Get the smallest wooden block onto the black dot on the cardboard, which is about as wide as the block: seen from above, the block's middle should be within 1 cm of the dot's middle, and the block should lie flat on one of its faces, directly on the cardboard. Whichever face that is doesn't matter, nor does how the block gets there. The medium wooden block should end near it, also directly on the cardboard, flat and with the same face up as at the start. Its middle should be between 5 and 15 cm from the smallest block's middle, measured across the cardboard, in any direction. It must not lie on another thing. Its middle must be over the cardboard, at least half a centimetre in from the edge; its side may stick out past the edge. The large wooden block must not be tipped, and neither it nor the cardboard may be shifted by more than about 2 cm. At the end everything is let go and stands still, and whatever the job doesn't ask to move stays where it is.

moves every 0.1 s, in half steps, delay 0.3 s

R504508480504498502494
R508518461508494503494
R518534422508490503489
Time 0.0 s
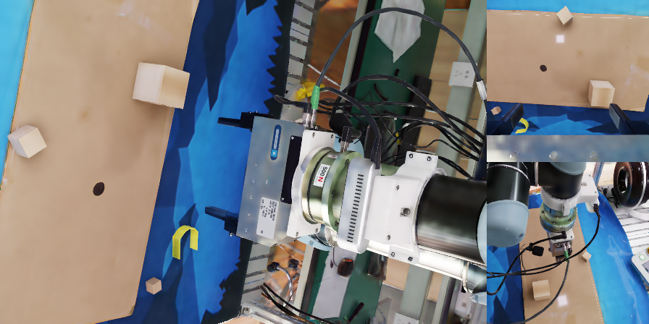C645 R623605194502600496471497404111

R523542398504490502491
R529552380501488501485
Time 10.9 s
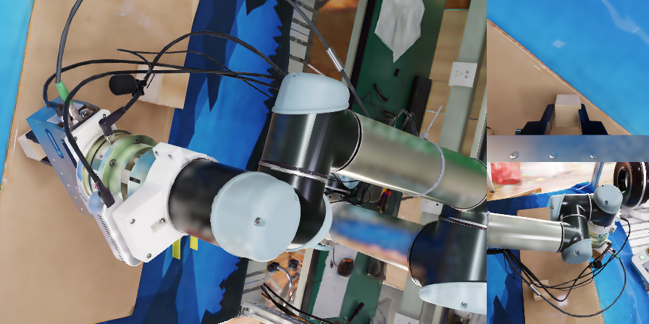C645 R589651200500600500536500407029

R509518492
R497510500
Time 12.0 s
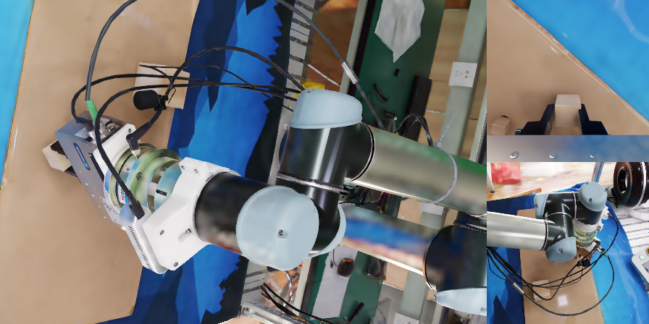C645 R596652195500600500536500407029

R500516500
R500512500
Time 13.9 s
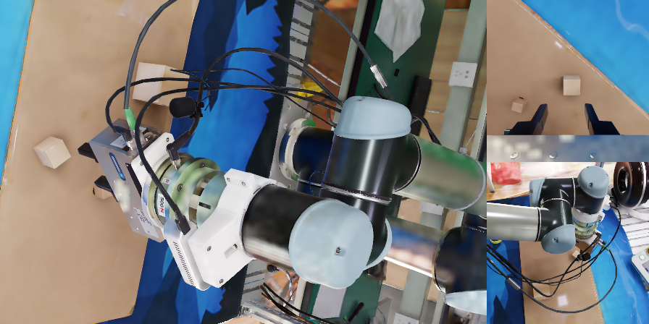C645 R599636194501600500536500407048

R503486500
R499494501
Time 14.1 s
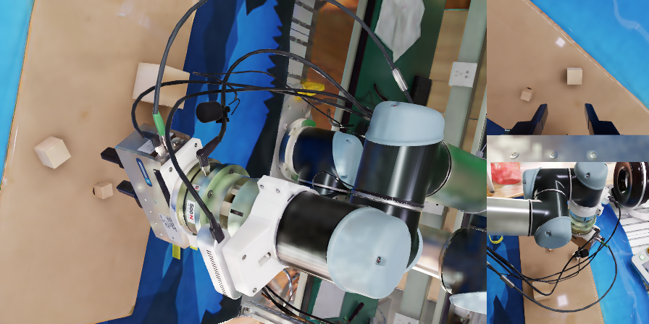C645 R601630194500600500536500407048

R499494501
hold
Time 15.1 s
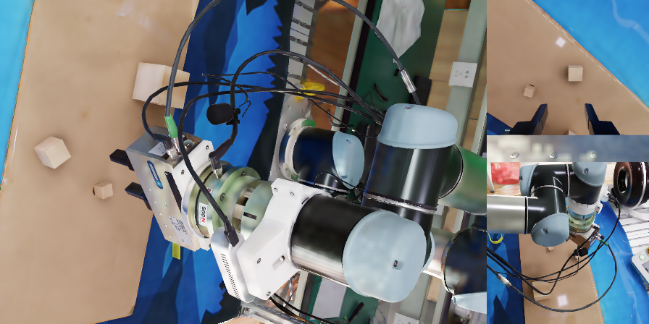C645 R602627193500600500536500407048

hold
hold
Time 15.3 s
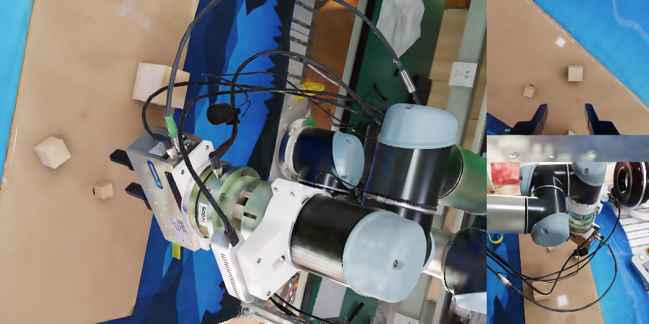C645 R602627193500600500536500407048

hold
hold
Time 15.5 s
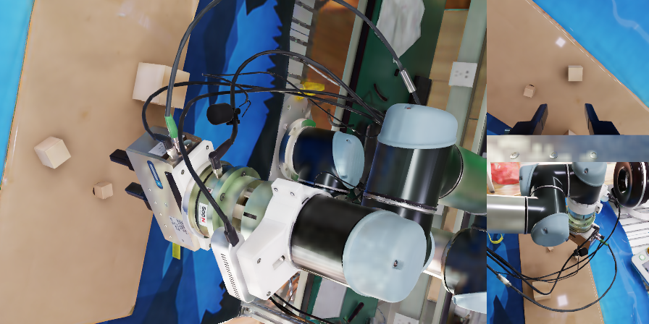C645 R602627193500600500536500407048

hold
hold
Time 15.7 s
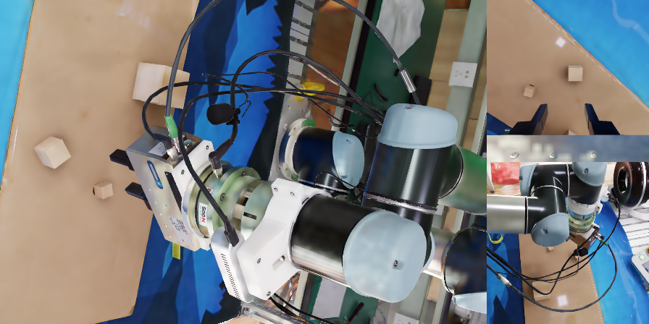C645 R602627193500600500536500407048

done
